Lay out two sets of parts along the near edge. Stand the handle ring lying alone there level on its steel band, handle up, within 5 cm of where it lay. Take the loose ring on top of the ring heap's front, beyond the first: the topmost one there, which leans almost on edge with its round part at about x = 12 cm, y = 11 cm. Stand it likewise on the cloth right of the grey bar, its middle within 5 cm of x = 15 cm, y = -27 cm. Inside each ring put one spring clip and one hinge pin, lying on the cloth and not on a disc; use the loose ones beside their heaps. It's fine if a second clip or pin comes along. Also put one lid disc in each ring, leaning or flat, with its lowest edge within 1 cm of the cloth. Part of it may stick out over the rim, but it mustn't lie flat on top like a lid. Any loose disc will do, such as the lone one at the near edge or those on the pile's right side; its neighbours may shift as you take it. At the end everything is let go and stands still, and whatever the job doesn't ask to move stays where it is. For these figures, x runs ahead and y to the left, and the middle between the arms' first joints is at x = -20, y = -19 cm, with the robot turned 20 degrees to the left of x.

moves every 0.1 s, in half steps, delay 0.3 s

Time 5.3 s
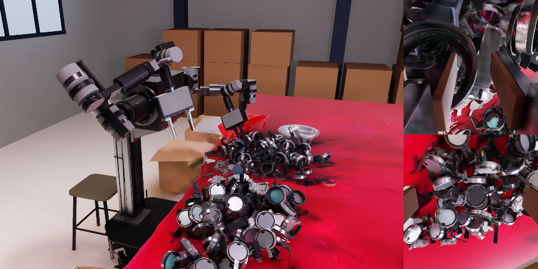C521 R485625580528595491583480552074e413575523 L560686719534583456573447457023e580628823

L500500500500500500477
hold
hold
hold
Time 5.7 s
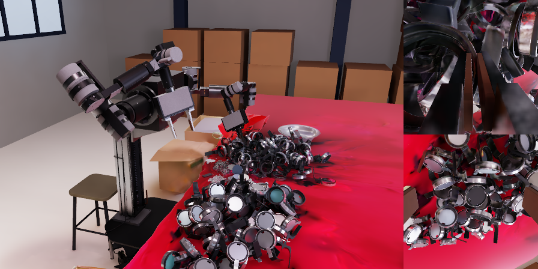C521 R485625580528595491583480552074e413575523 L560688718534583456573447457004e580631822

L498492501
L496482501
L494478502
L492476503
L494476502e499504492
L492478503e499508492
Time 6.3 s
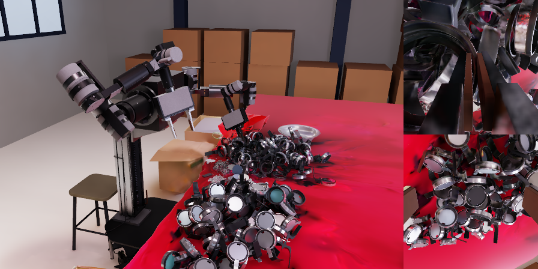C521 R485625580528595491583480552074e413575523 L560686719534583456573447457004e580630822

L491480503
L493478505
L493478505
L491478503
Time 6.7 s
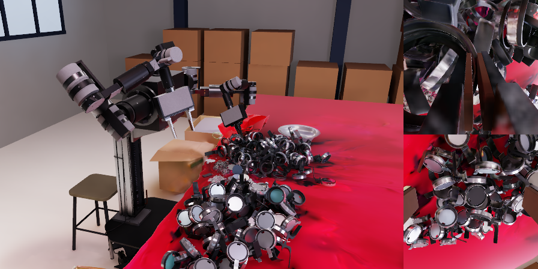C521 R485625580528595491583480552074e413575523 L558681720534583456573447457004e580629821

L491478503e500502489
L493478505e500506489
L491482503
L492482503
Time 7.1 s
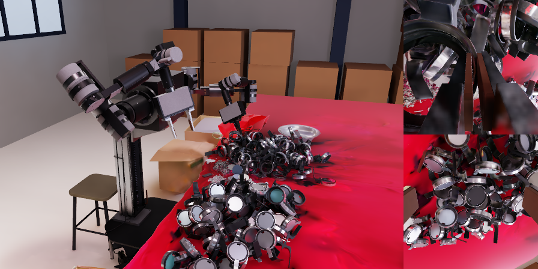C521 R485625580528595491583480552074e413575523 L556676721534583456573447457004e580626820

L496488501
L498496501
hold
hold
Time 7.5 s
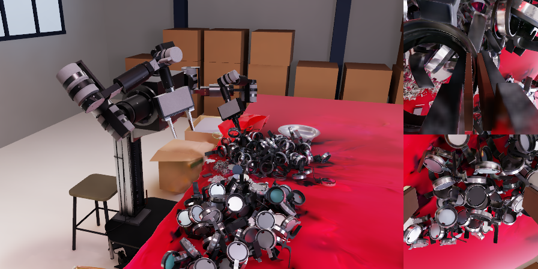C521 R485625580528595491583480552074e413575523 L555672722534583456573447457004e580626819

hold
L497502497501498502497e500498494
L483512495501496508497e500496487
L467522491502494518497e500496483
L450530486505492526497e499494475
L435538485508488533497e499492466
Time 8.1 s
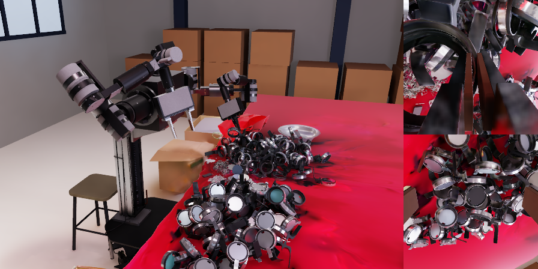C521 R485625580528595491583480552074e413575523 L554673721533584456575449458004e580625818

L424542483508482540497e497490461
L412542480510476545497e497488455
L404538481516470550497e495488449
L397534479521464552497e493486443
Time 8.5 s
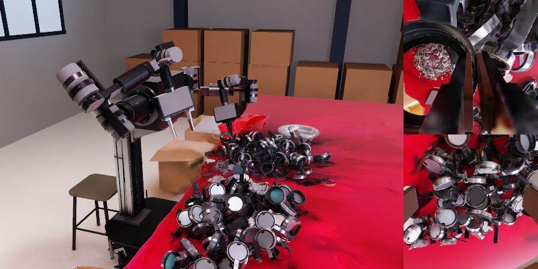C521 R485625580528595491583480552074e413575523 L541680718516591462588469463004e580624812

L393528474523458553497e489486440
L396522469525452553497e487486439
L400516463529444551497e484486438
L405510453535438549497e481486435
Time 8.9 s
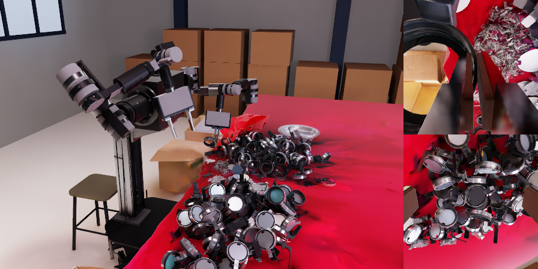C521 R485625580528595491583480552074e413575523 L518688713486596474599511487003e578621800

L413508442536436549497e478486433
L426506431538432546497e475486437
L442506421540430541497e473486435
L456510412541428536497e471488436
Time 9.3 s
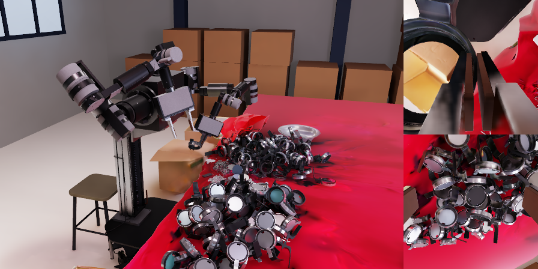C521 R485625580528595491583480552074e413575523 L496691703457589483580546538003e575618786

L470514404539428533497e470490441
L484516402536430530497e469490443
L499520401535430526497e469490449
L511522405532434525497e470492451
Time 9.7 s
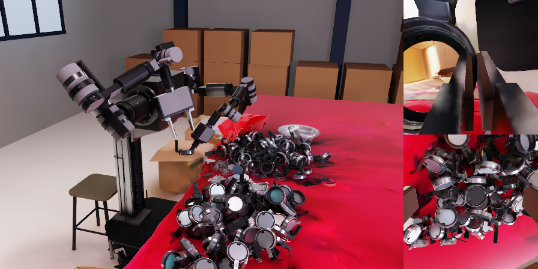C521 R485625580528595491583480552074e413575523 L484692684441578479528545585003e569615772

L519524410527440522497e470494458
L526524417523444517497e472494463
L530520428518450515497e476496468
L530516441515458514497e480496473
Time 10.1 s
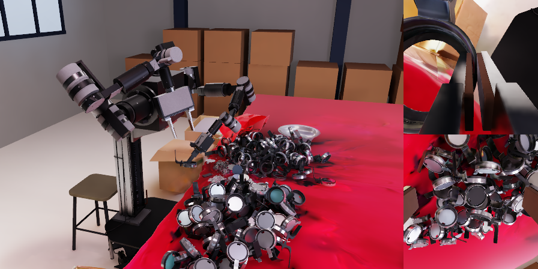C521 R485625580528595491583480552074e413575523 L484697662440572466471521594003e562613761

L526514453512468511497e482498479
L518510466506478506497e488498485
L510506481503486503497e493498492
L504502494e497500497
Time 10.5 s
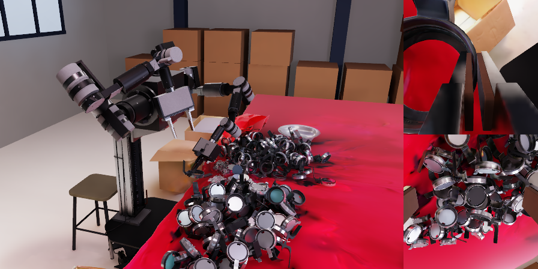C521 R485625580528595491583480552074e413575523 L491701647446571454438503578003e557613755

hold
hold
hold
hold
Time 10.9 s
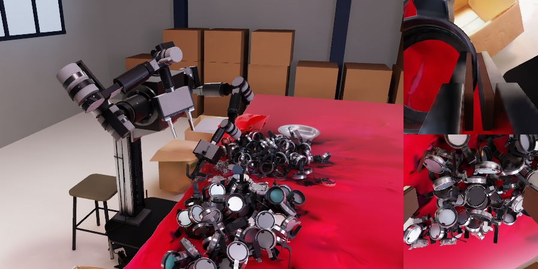C521 R485625580528595491583480552074e413575523 L493702643449571451431500573003e555612753

R500500500504516499460 L500510500503502497497
R500500500509532497460 L498520501506502494497
R500500500511534496460 L498522501507500491497
R500500500511536496471 L500522500507500491497
R500500500509536497487 L500522500507500491497
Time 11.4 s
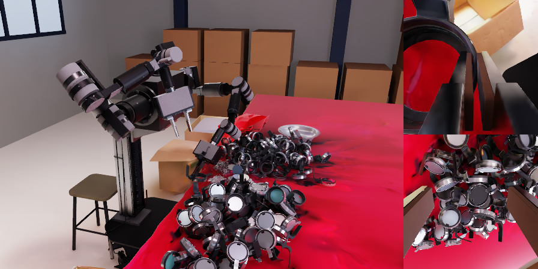C521 R485625580528595491587478544045e413575523 L493703644449572453432500573003e554612751

R500500500510534499500e486484509 L498522501507500491497
R500500500512534498500e484484508 L498522501506502492497e483502483
R499498498509536497500 L500522500506502494497e486508486
R500498500509536497500 L500520500
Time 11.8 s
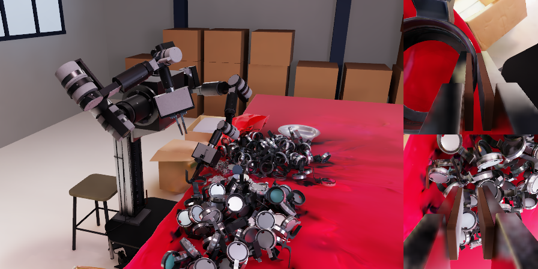C521 R485625580528596492595473513008e411573524 L493709644455579458432500573003e549609746

R500500500509534497500 L500518500
R500500500509534497500 L500514500
R500500500511536496500 L500510500
R500500500511536496500 L500504500499500498515
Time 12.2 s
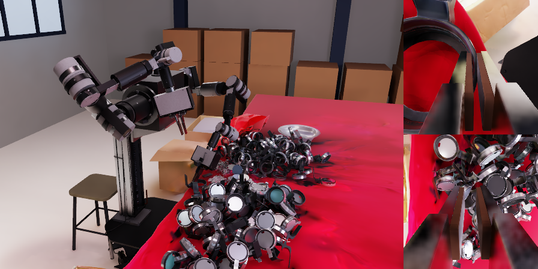C521 R485625579528595491595471487008e409571525 L493713644457581460432500573003e547609744

R500500500509534497500e486484509 L500500500499500498515
R500500500509534497500e484482510 L501492504500500500506e512510509
R499498498509534497500 L504486505e515506514
R500500500506520498500 L504490501
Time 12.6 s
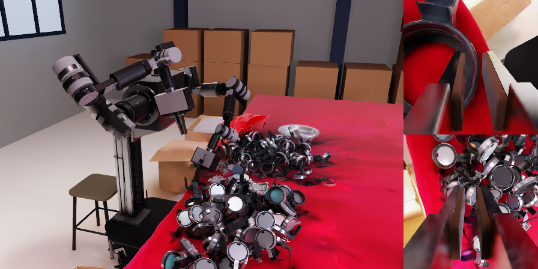C521 R485625580529595491586470459008e408570526 L493714644458581460432501573014e547611744

R500500500506516498500 L505490502
R500500500508524499500 L503486503
R500500500506522500500 L503486503
R500500500506520498500 L503488501
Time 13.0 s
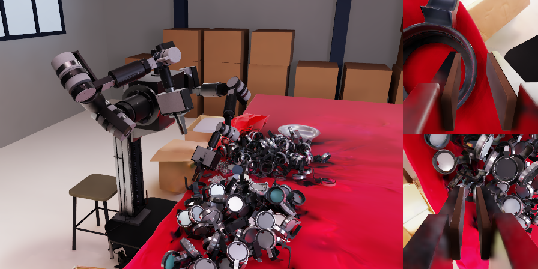C521 R485625579529595491575472441008e406567527 L493712644458581460432501573017e548611745

R500500500506520498500e486488507 L503488501e506504506
R498500501506518498500e486486509 L503488501e509506507
R499498498504516499500 L502490499
R499500498502508499500 L500494500
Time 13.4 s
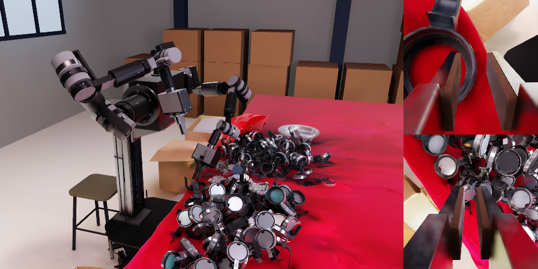C521 R485625580528596491564475427008e405566528 L494709645458581460432501573017e549609746

R500500500502508499500 L500494500
R500500500504512499500 L500494500
R500500500504510499500 L500494500
R500500500504510499500 L500492500
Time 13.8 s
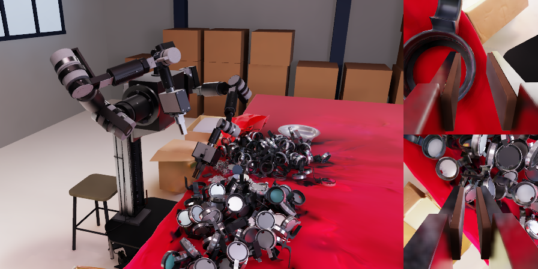C521 R485625579528596491556476421008e404564529 L494708645458581460432501573017e550609747

R500500500502510499500 L502494499e506508504
R500500500502508499500e493488509 L502494499e506512504
R500500500502508499500e490488508 L500494500
hold
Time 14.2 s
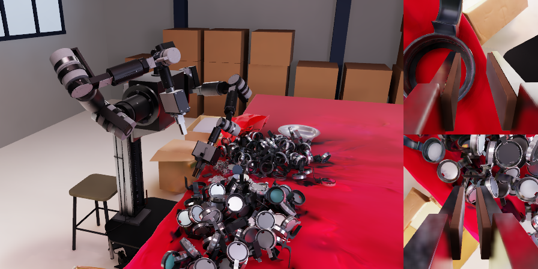C521 R485625579528595491549478416008e403564529 L494706645458581460432501573017e550608748

R500500500502506499500 L500498500
R500500500504508499500 L500496500
R500500500502508499500 L500496500
R500500500502508499500 L500496500
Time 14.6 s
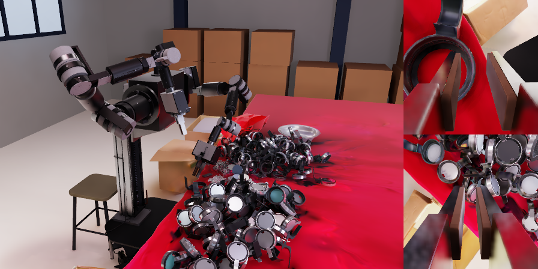C521 R485625579528595491544479413008e402562530 L494705645458581460432501573017e551609748

R500500500504508499500 L500494500
R500500500504508499500 L500494500e506510504
R500500500502508499500e493488509 L500496500e506514504
R500500500502510499500e491486512 L500496500
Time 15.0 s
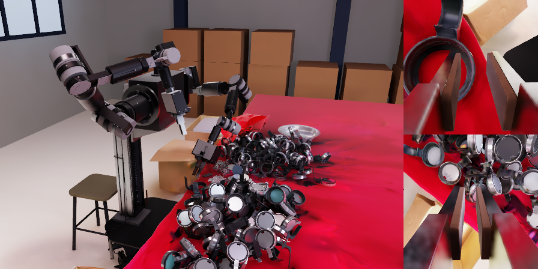C521 R485625579529595491539480410008e402562531 L494704645458581460432501573017e551609748

R500498500502508499500 L502496499
hold
hold
hold
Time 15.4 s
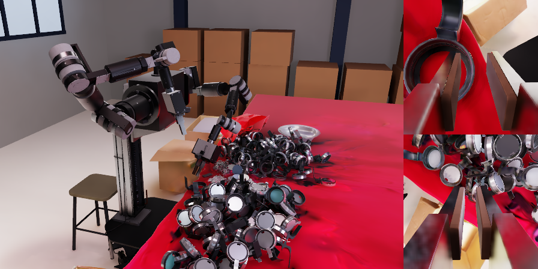C521 R485625579529595491533482407008e400561532 L494703645458581460432501573017e552610749

hold
L501500502e500498500
L501498508499506498500e503498503
L502494518498514494500e507498508
L504492524495518493500e514496514
L507490531495524493500e517496519
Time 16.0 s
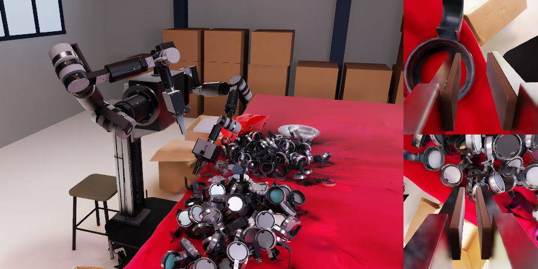C521 R485625579529595491532482407008e400561532 L494703646458581460433501574017e552610750

L508488542495530491500e519494523
L510484545492532488500e523494528
L514482550489538487500e527494533
L516480558489542487500e528492537
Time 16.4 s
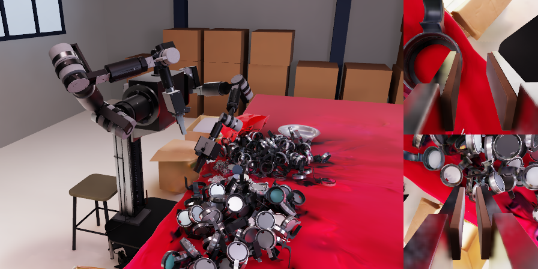C521 R485625579529595491532482407008e400561532 L495701652456583465447507584017e555609753

L520478563489544487500e527492541
L523478566486548486500e528492543
L525476570486552484500e529492547
L528474573486554484500e528492549
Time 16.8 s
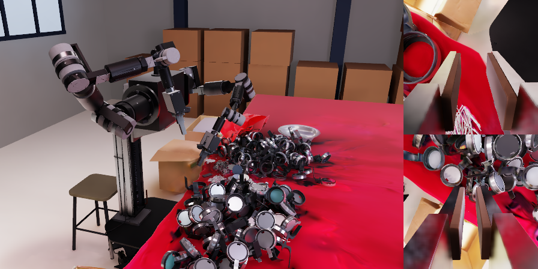C521 R485625579529595491532482407008e400561532 L498697664455585473476518596017e560607760

L532476573484554485500e530492553
L538476576483556483500e528494556
L540474577483558483500e526494556
L542474576483558483500e525494559
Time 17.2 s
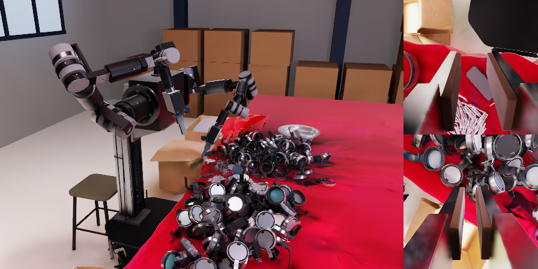C521 R485625579529595491532482407008e400561532 L504692681456588482520529594017e567606770

L546476577485556482500e523494558
L548476576487556481500e519494559
L550476574487556481500e518496557
L550478569487554481500e516496558
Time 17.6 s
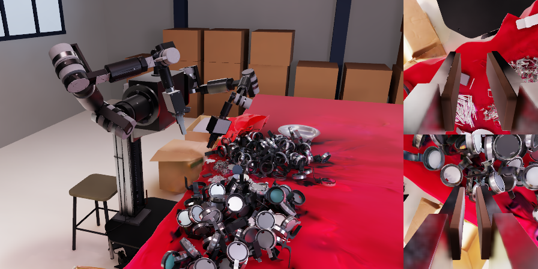C521 R485625579529595491532482407008e400561532 L513687698462592490563534570017e572605783

L551480567489552481500e514498557
L551480565491548482500e511498554
L550480563494546483500e508498552
L549480559496544482500e507498549
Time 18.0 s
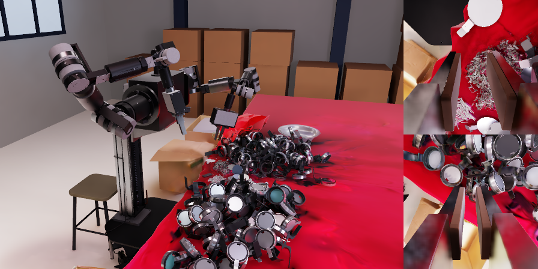C521 R485625579529595491532482407008e400561532 L524682715474596495591527532017e576604796

L544482552497540484500e505500545
L541484549497536484500e505500543
L537484544499530485500e503500539
L532486537500526487500e501500532
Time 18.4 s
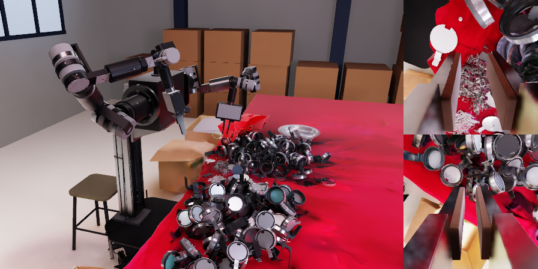C521 R485625579529595491532482407008e400561532 L536678728486599498599514497017e578604807

L526488531499522490500e502500529
L522490526502518493500e500500523
L515494518501512496500e501500515
L507496508499506496500e500500511
